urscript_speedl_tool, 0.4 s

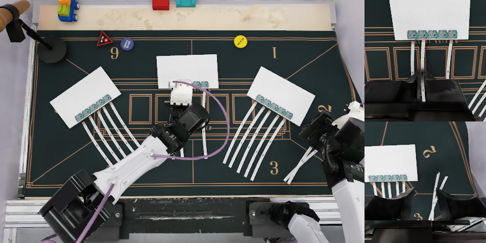R 438 739 55, 35 77 53, 83 0 -55, 65. L 0 781 133, 3 76 65, 100 -3 -1, 8. Camera 813, 1 99 12, 100 -1 0

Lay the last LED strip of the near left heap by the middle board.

speedl(in_tool([-0.022, 0.067, -0.009, -0.08, 0.00, 0.11]), a=5) # right
rq_move(77) # right
speedl(in_tool([0.001, 0.002, -0.001, 0.00, 0.00, 0.00]), a=5) # left
rq_move(253) # left
